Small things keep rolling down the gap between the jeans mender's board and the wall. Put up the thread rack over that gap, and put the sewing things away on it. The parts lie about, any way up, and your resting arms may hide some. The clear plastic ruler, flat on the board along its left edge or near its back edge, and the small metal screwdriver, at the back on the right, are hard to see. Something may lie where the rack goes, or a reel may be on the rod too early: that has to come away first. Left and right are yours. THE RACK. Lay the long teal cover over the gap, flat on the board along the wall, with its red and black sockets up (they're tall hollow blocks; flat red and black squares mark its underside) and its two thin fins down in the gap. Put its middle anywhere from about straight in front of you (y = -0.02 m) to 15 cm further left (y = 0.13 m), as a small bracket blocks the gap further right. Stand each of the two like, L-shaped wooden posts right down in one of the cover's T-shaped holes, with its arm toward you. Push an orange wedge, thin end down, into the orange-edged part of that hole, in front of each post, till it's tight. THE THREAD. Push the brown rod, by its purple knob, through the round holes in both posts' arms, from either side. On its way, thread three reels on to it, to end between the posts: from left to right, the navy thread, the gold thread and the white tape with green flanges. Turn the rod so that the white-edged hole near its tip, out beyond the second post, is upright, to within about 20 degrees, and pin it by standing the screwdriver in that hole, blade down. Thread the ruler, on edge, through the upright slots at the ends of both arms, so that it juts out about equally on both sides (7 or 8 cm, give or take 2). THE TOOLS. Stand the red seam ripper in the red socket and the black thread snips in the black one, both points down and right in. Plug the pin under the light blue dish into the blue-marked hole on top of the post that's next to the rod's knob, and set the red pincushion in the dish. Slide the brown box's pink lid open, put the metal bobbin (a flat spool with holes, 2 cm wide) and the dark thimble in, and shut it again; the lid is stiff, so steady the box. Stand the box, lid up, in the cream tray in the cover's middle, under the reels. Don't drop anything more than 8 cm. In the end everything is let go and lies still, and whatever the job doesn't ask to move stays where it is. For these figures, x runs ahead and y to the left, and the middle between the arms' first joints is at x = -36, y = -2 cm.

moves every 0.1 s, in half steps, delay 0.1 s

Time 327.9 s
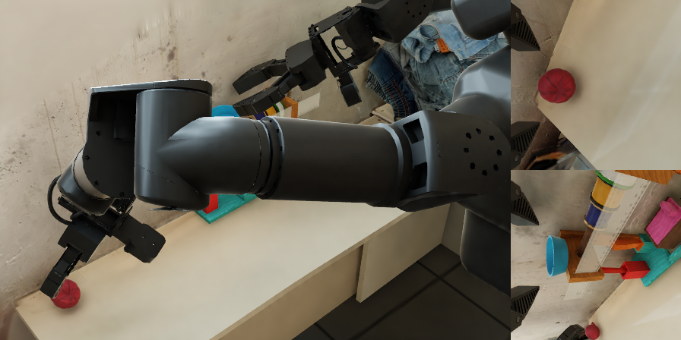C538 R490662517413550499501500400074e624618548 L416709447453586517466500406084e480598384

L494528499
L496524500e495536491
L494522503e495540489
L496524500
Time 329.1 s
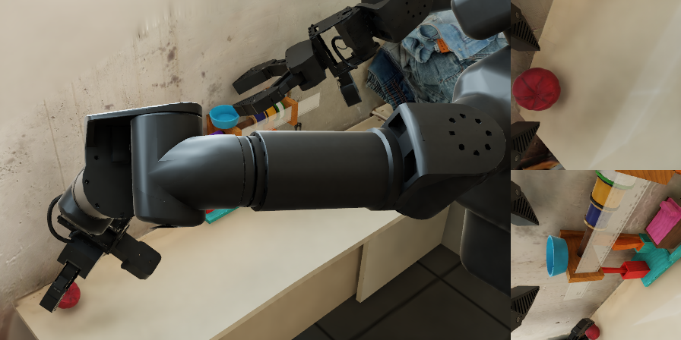C538 R490662517413550499502500400074e624618548 L414720448453587517466500406084e478606387

L500500498498502500460
L500500500500500500466
L502502498500500500484
L500500498500500500495
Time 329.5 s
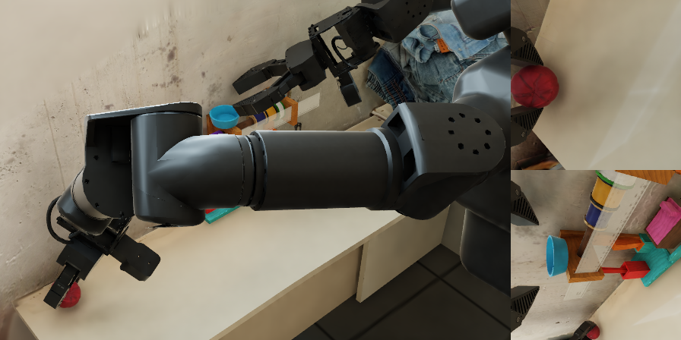C538 R490662517413550499502500400074e625618548 L414720448453587517465500406045e478606388

hold
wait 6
R513500511 L502482500
R526500521 L504462502
R540500538 L513444515
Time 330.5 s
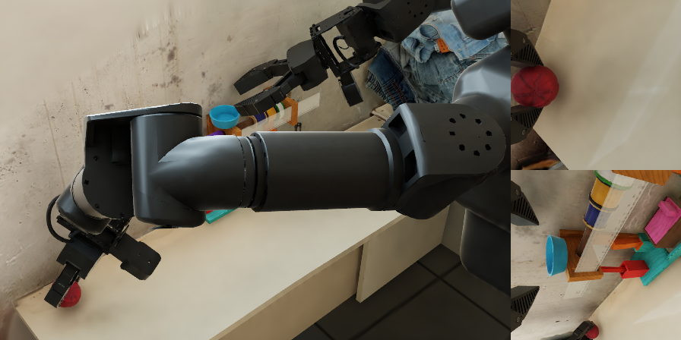C538 R493663518413550498502499400074e628618549 L414717447453587517466499406044e478605386

R546498543 L523438526
R544498543 L529442531502504500500
R540498540 L537452536
R538498538 L544460543502504500500
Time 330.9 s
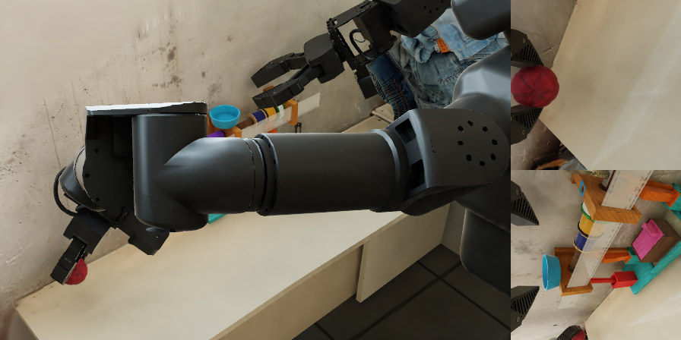C538 R500663525413550498502499400074e636617550 L419707451453587517465499406044e479602383

R540498540 L549462549
R527498527 L531472533502504500500e500504496
R518498520 L531470535e500504498
R515496516 L542468538500504500500
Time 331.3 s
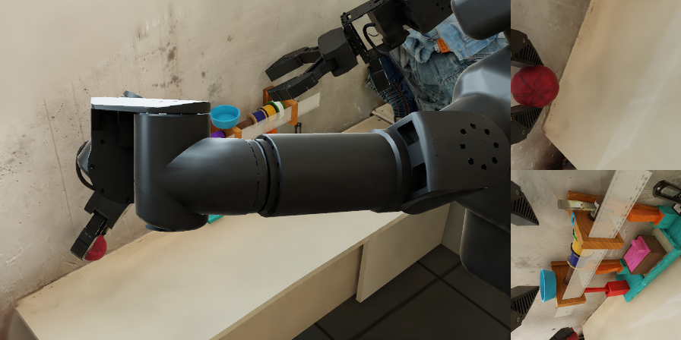C538 R507663530413550498502499400074e644616550 L427700458454587518463499407044e480600382

R518498520 L553464550500506500500
R513498515 L533474533
R505498509 L531472533502504500500
R502498504 L540468538502504500500
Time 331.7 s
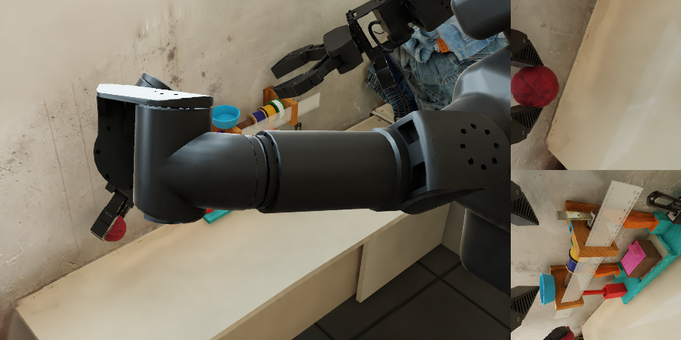C538 R509663533413550498502499400074e647616550 L436695465455587519460499408044e480599384

L549458549502508500500
L533472533
L531472533e499500512
L540468538500504500500e498498516
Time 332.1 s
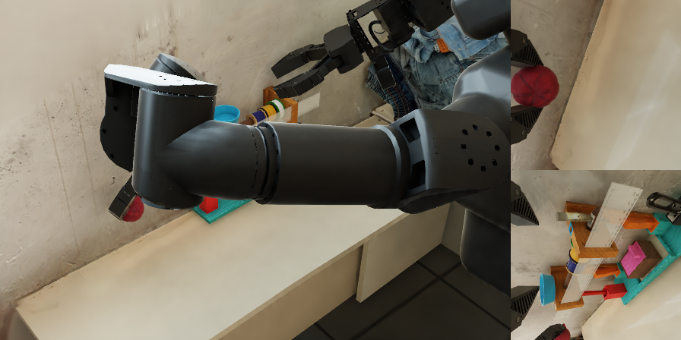C538 R509662533413550498502500400074e647616550 L443689472455587520457499410044e480596386

L551462549502508500500
L533474531
L535476532500504500500
L542470538500504500500
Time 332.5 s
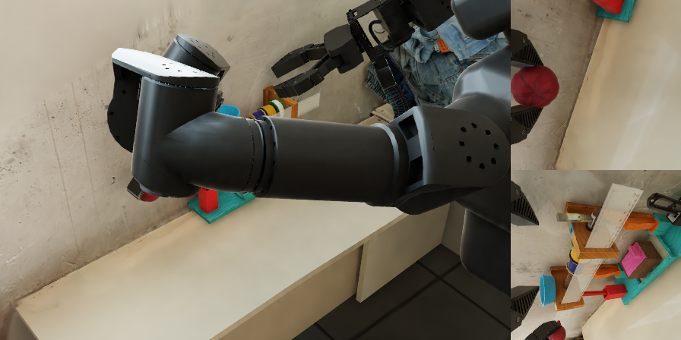C538 R509662533413550499501500400074e647616550 L451683479456587522454499411044e480594390

L550462547502506500500
L533474529
L533472531502504502500
L542468538500506502500
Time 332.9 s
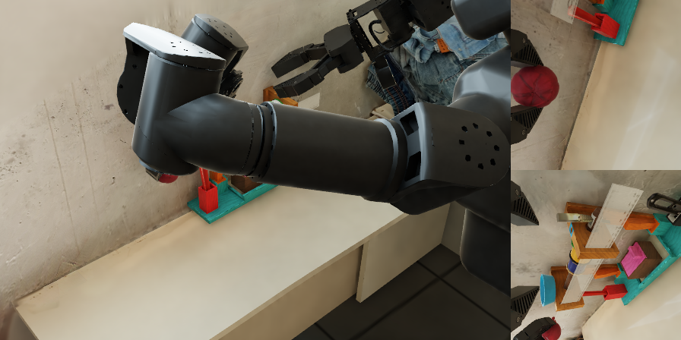C538 R509662533413550499501500400074e647616550 L459678486457587524452500412044e480591395

L552460547500508500500e503490534
L531472533e500500520
L533476531
L540472538500504500500
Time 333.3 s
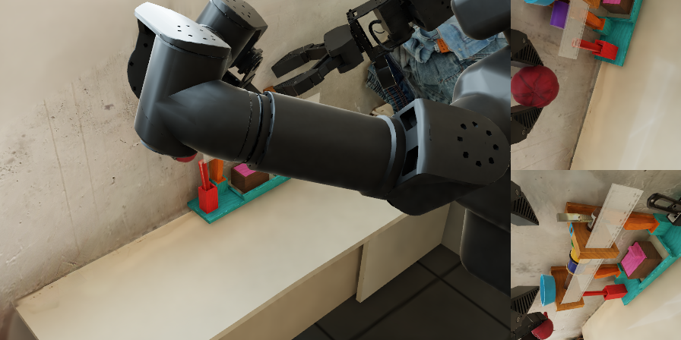C538 R509662533413550499501500400074e647616550 L467672493458587525449499414044e481588401

L547462549502506500500
L531474531
L529474535502502502500
L536468542500504500500
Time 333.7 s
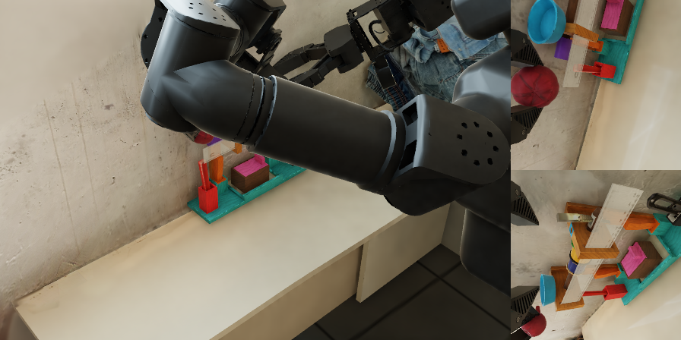C538 R509662533413550499501500400074e647616550 L475667499458587527446500416044e482585407

L543462551
L525474535e505500531
L520484536502502502500e503506530
L520490540
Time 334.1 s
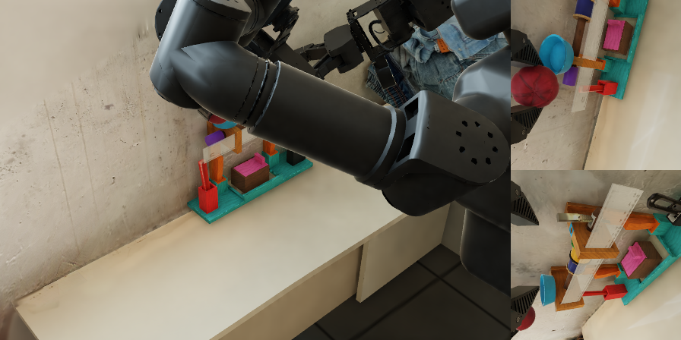C538 R509662533413550499501500400074e647616550 L481661508458587527444500417044e485583415

L520488540
L513492531500502498500
L510494525
L506496517
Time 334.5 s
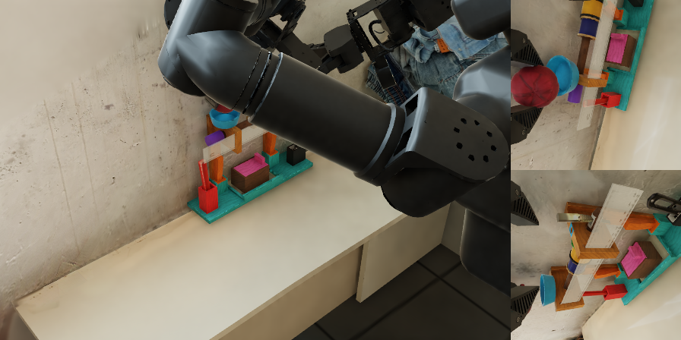C538 R509662533413550499501500400074e647616550 L484659514459587528443500418044e486583420

L505504513
L501510512
L499512512
L497510512
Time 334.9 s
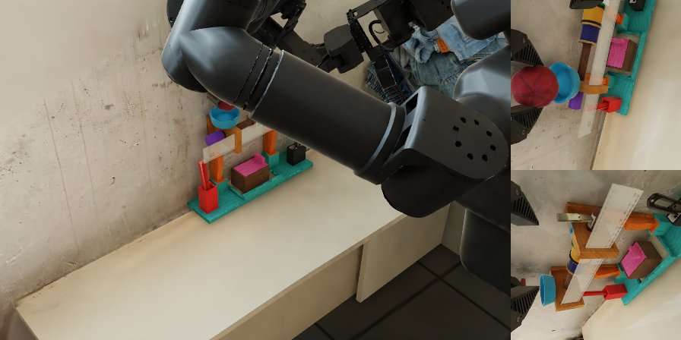C538 R509662533413550499502500400074e647616550 L485660516459587529443500418044e487583422

L499512512
L499512510
L499508506
hold
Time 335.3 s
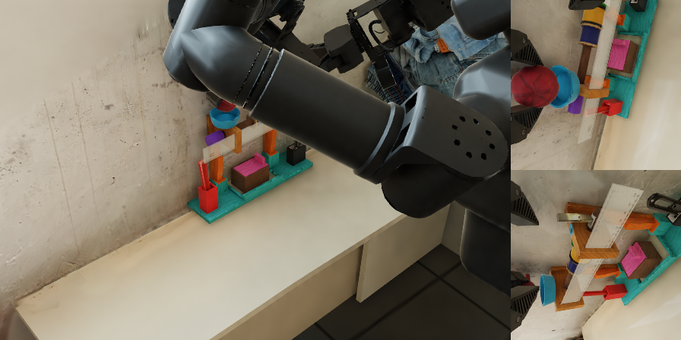C538 R509662533413550499502500400074e647616550 L484662518459587528443500418044e487584424

hold
hold
L500510502
L500516502
L500518500
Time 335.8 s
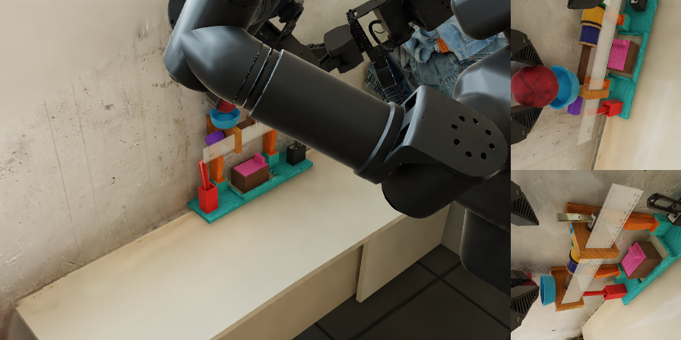C538 R509662533413550499502500400074e647616550 L484663518459587529443500418044e487584424

L502510500
L502510498
L502512500
L502516500
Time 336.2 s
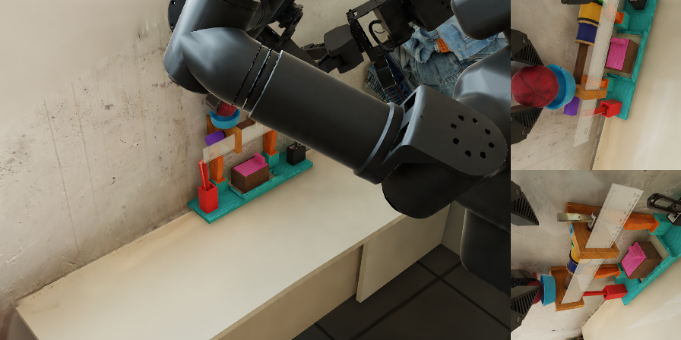C538 R509662533413550499502500400074e647616550 L484665518459587529443500418044e487585425

L502512500
L502508498
hold
L502502500500500502522
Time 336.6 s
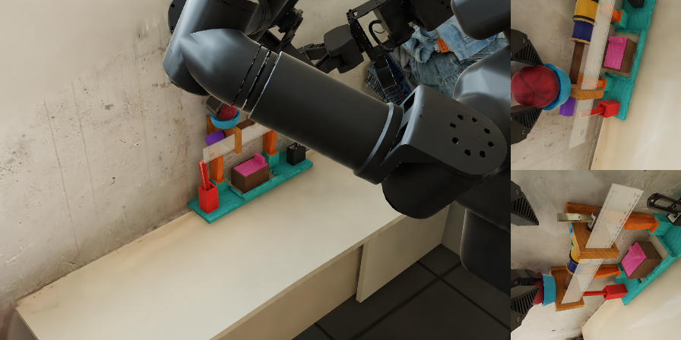C538 R509662533413550499502500400074e647616550 L484667518459587528443500418044e487586425

L502500500500498502522
L502500500500500500517
L500500500500500500507
hold
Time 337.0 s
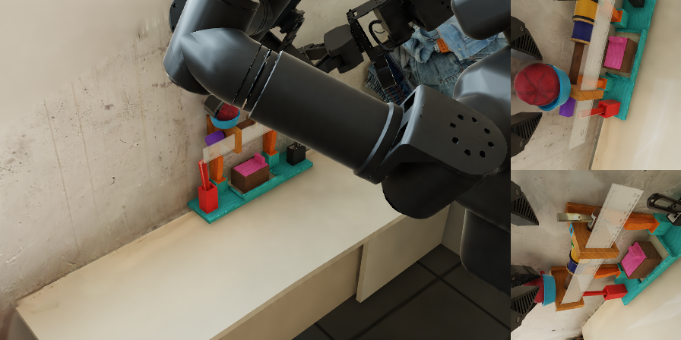C538 R509662533413550499502500400074e647616550 L484667518459586528443500418065e487586425

hold
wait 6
L507488493
L512476485
L522460478
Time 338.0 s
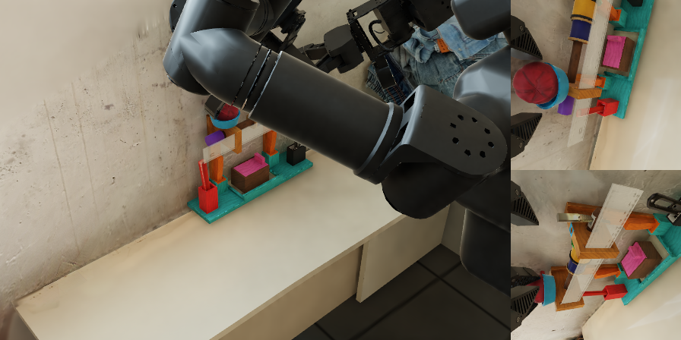C538 R509662533413550499502500400074e647616550 L485666517458587528443499418065e487585424

L527452471
L538460462502502500517
L538472458502502500517
L531484467500502500513
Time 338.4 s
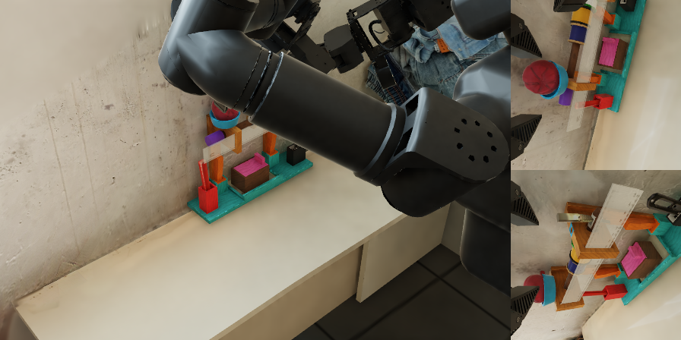C538 R509662533413550499502500400074e647616550 L492658509458587528443499418077e486582418

L525490474500500500522e492506483
L522496476500500500518e491510485
L524500478500502498514
L520498482500502500506
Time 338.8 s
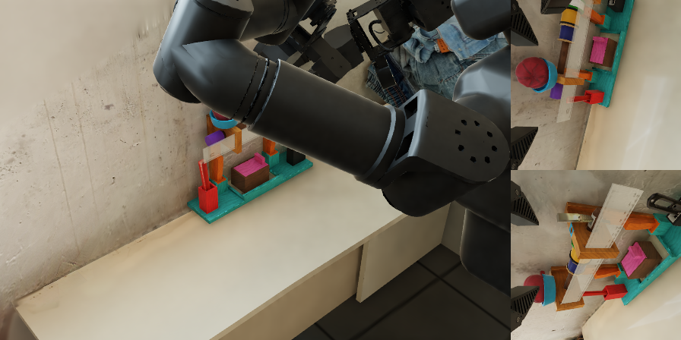C538 R509662533413550499502500400074e647616550 L496657504459587528443499418098e485582415

L514498483
L509498491
L507498493502500500508
L507496491502500500508
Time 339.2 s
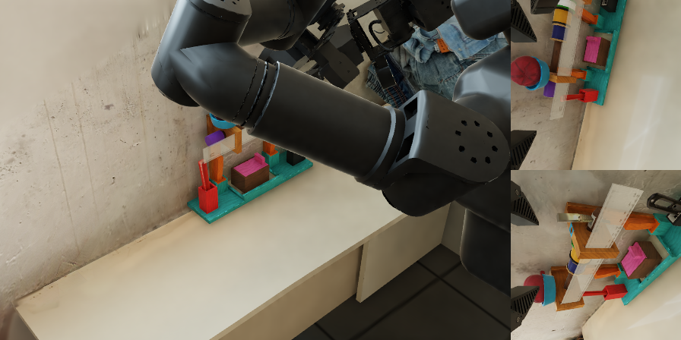C538 R509662533413550499502500400074e647616550 L498658501459587528443499418100e485583413

L509496489500500500506
L509496491
L509498493
L504498496
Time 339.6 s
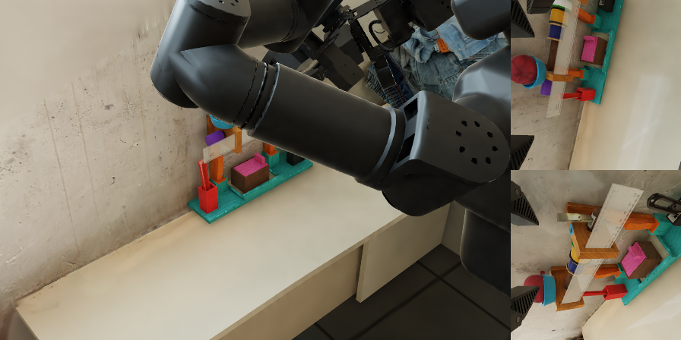C538 R509662533413550499502500400074e647616550 L500657499459587528443499418107e484582412

hold
hold
hold
hold
hold
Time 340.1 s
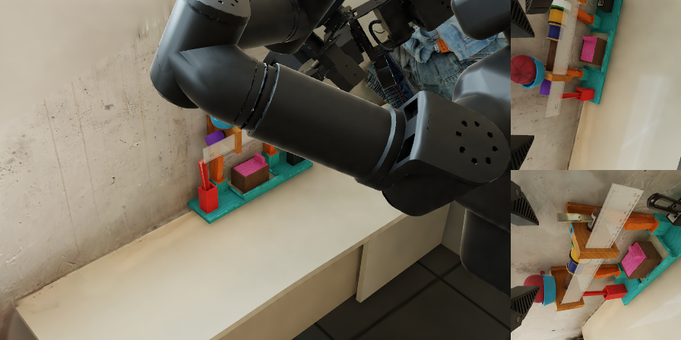C538 R509662533413550499502500400074e648616550 L500657499459587528443499418107e484582412

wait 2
R514496497500500500509
R529490493500500500509
R547482489500502500526
R558478488500500500522
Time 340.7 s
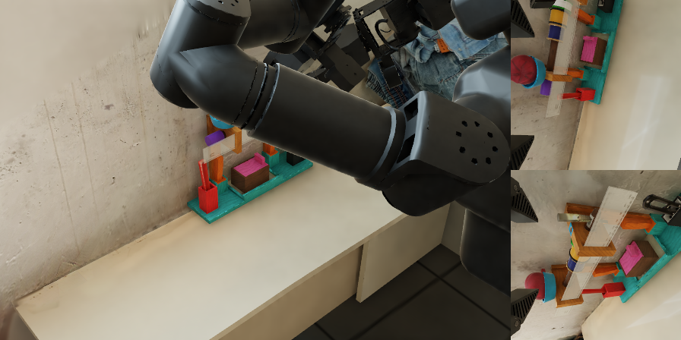C538 R515661532413550499501500400086e652615550 L500657499459587528443499418107e484582412

R545484490500500500516
R537486494500500500512
R535488491500500500507
R533488495
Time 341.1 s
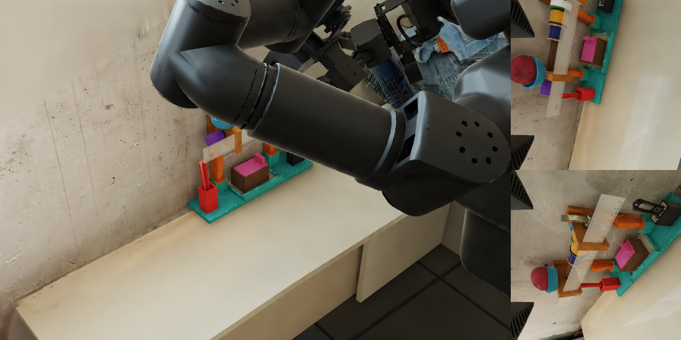C538 R524658530413550499501500400106e661613548 L500657499459587528443499418107e484582412

R527490495
R521492494
R513494495
R510496497
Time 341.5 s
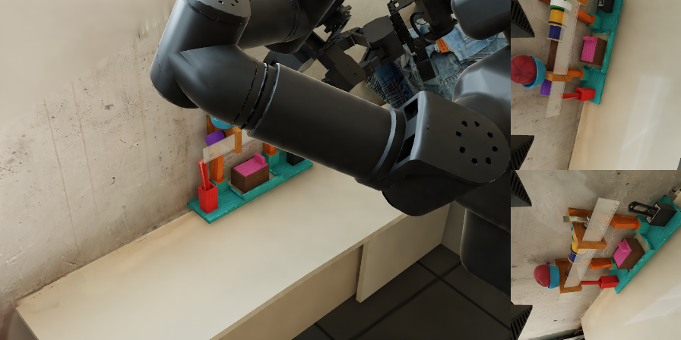C538 R528656529413550499501500400108e665612547 L500657499459587528443499418107e484582412

R512496497
R512496497
R513494495
R512494497
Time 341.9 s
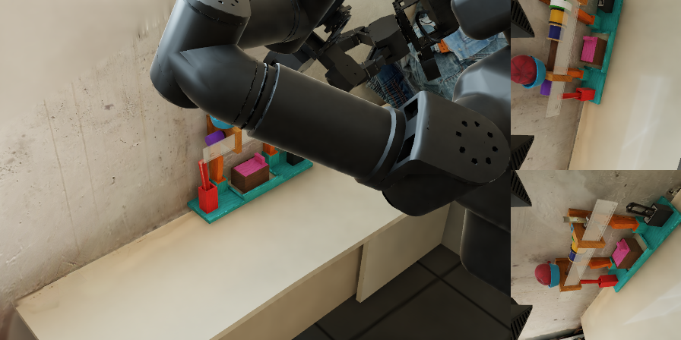C538 R530655529413550499501500400108e668612546 L500657499459587528443499418107e484582412

R506498499
hold
hold
hold
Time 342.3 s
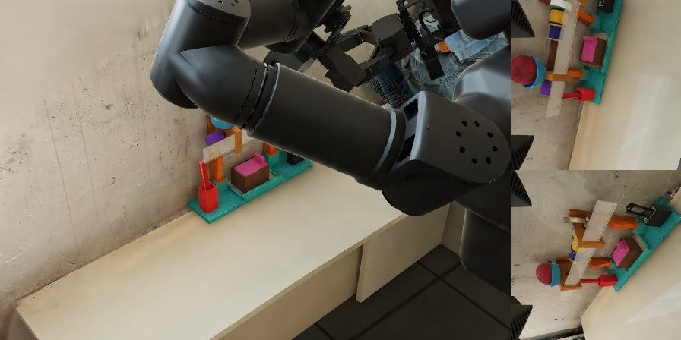C538 R531655529413550499501500400108e669612546 L500657499459587528443499418107e484582412

hold
hold
hold
hold
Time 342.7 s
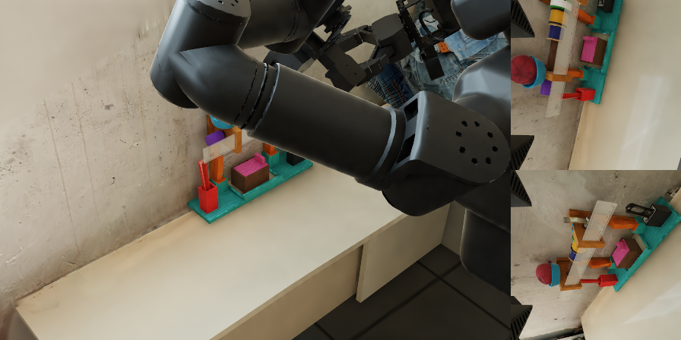C538 R531655529413550499501500400108e669612546 L500657499459587528443499418107e484582412

hold
hold
hold
hold
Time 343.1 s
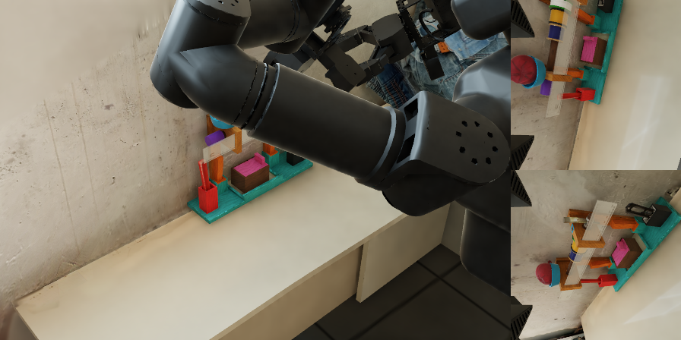C538 R531655529413550499501500400108e669612546 L500657499459587528443499418107e484582412

hold
hold
hold
hold
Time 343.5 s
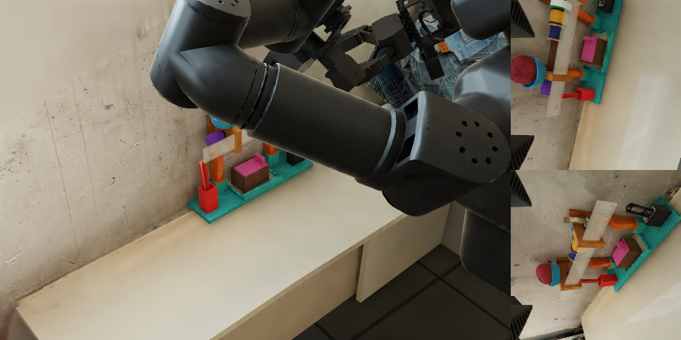C538 R531655529413550499501500400108e669612546 L500657499459587528443499418107e484582412

done
